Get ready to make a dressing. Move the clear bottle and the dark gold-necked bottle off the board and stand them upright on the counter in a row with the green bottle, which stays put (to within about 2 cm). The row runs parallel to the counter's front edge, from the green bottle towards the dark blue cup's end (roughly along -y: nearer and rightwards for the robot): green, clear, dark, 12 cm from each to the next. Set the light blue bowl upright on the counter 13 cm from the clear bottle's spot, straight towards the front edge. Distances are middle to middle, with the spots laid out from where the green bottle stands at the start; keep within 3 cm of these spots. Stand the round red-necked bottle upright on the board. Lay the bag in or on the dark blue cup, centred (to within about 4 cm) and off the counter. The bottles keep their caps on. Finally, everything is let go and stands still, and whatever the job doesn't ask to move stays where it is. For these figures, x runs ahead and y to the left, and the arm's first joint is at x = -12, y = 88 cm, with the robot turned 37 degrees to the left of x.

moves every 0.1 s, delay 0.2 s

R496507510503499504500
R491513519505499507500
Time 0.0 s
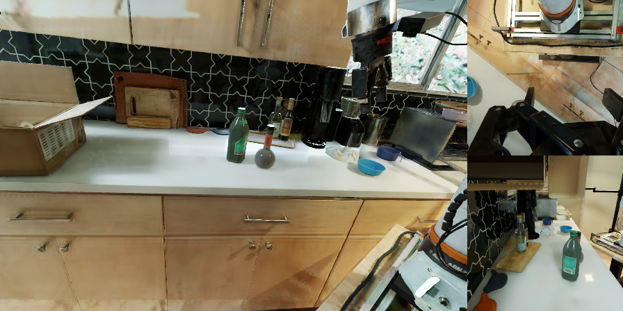C526 R590525377537592493428524435088e659466311

R487521530508498511495
R487525536510498513495
R488525537511498513495
R490525538512497514500
R490525539513497514500
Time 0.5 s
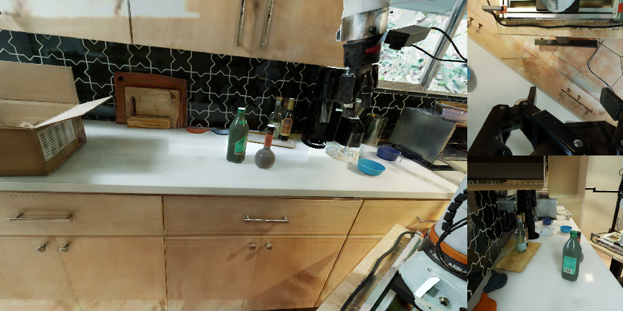C526 R584531385527596500426521436083e659466311

R491524539513497514500
R491524539513497514493
R491524540513497514493
R491524540513496514495
R491524540514496514500
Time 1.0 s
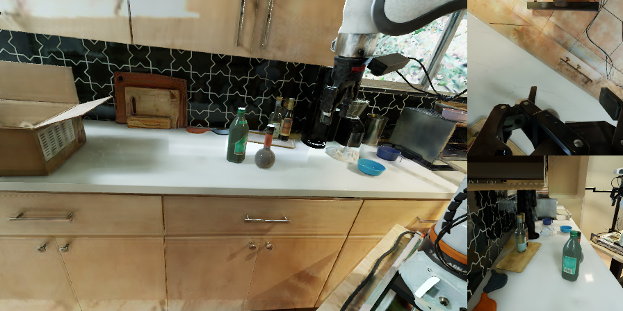C526 R577541399509599513424516437079e661466311

R491524540514497514500
R491524539513497514500
R490524539513497514493
R489525540513497513493
R488525541512497513495
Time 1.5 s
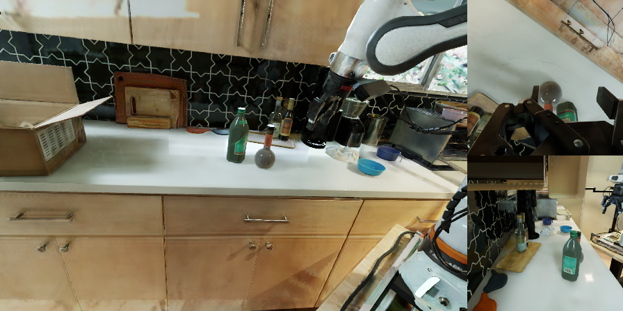C526 R571550413489595528423510437076e661466311

R487526541512497512500
R486527542512497513500
R486527542512497512500
R487527541512497512493
R488524539511497511493
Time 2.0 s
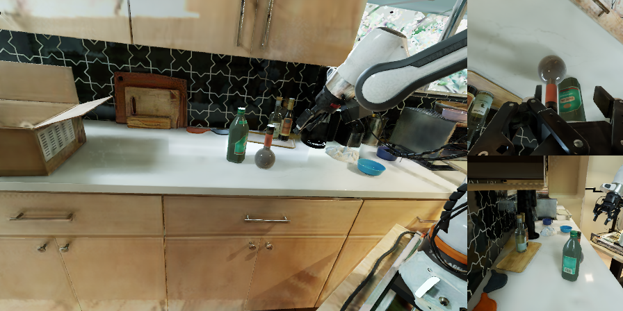C526 R564559427471586542423505436070e655463320

R489522534509497509495
R488518528507497507500
R488513520506497506500
R489509517505497505500
R489505516505497504500
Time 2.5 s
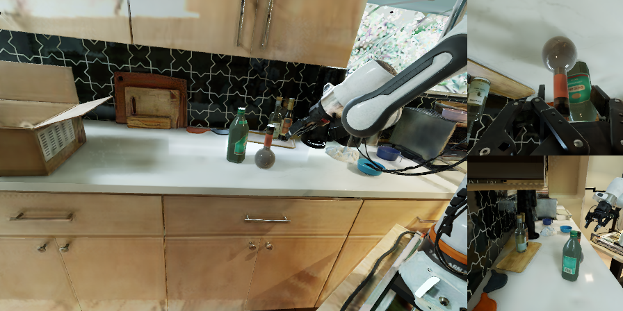C526 R561568439459576550424501435062e646459337

R491503515505498503500
R491503515505498503500
R491503513504498503500
R492503513504498503500
R492503513503499504500
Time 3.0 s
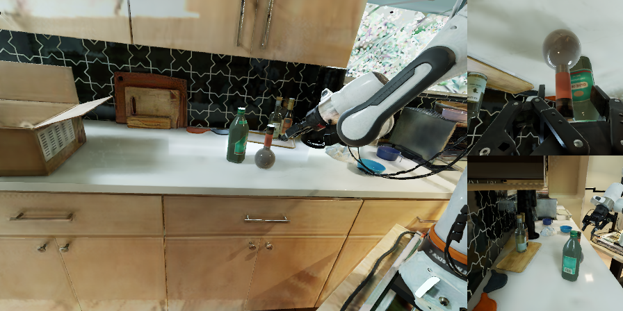C526 R559571443454572553425501434063e642460346

R492501510502500503500
R493500508
R493498506
R494497505
R495496504
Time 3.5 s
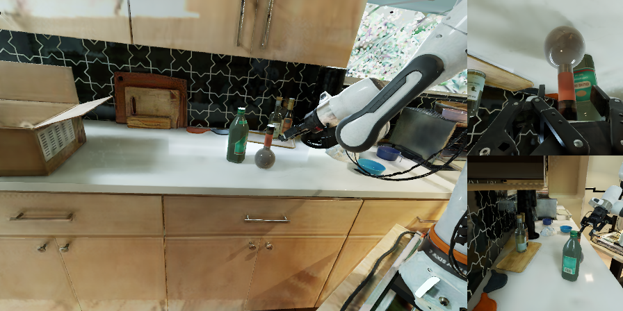C526 R558572445453570554425501434063e638460351

R496496504
R497497503
R498499502
hold
hold
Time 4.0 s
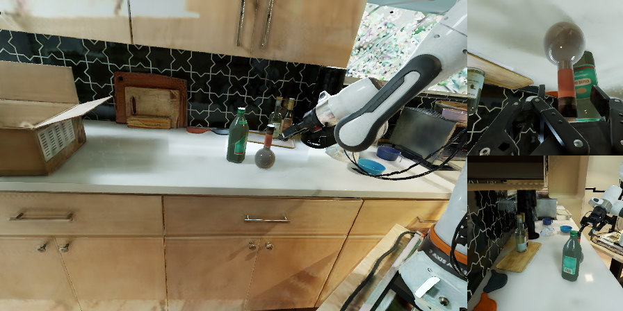C526 R557571446452569554425500434063e638460351

hold
hold
hold
R491504505
R481509511
R472515519
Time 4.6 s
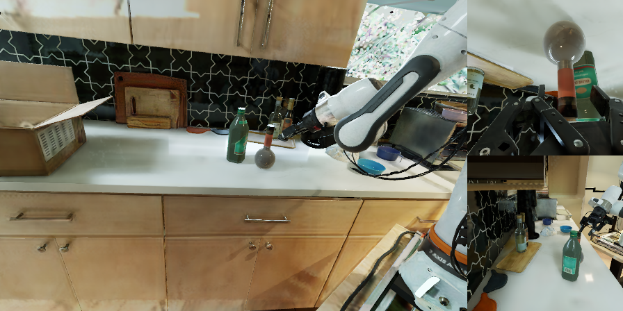C526 R556572447452568554425500434063e636461352

R467521526
R474519522
R479518522
R481516520
R484512518
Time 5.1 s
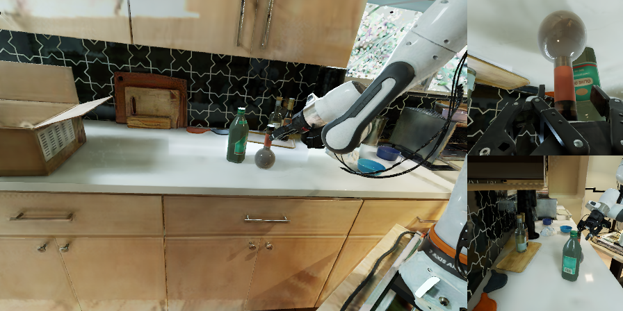C526 R548576452451569554425500433063e627463358

R487510516
R490508513
R493506511
R495505508
R497503507
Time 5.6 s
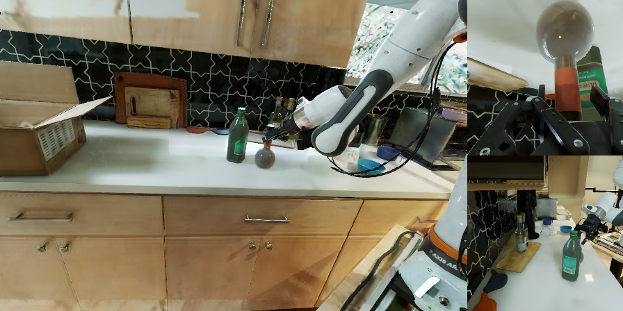C526 R543580457452569554426500433063e620467364

R498502505
R500501503
R501500502
hold
R501499502500500501460
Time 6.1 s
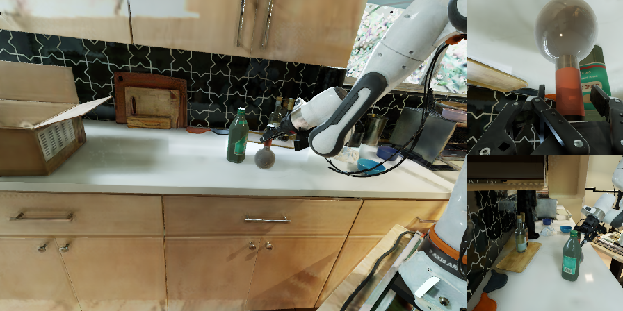C526 R541581459452569554426501433063e618468365

R501499501500500501460
R501500501500500500460
R500500500500500500460
R500501499500500500460
R500501499500500500460
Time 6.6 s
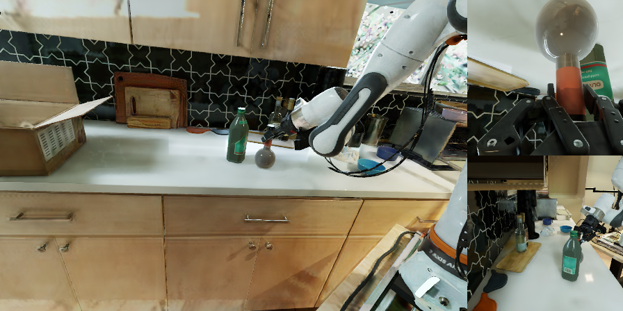C526 R541581459451568555425500433041e618468366

R500501499500500500460
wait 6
R500492500
R500483500
R500475500
R501466500
R502466501
R502470501
